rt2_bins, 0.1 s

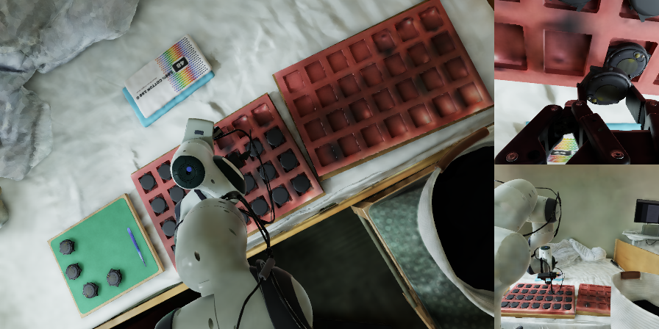R 343 -621 83, 21 -33 -92, 80 59 -2, 45. Camera -6 -457 1137, 20 -8 -98, -98 -2 -20

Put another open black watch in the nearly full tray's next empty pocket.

0 121 123 126 128 128 126 241
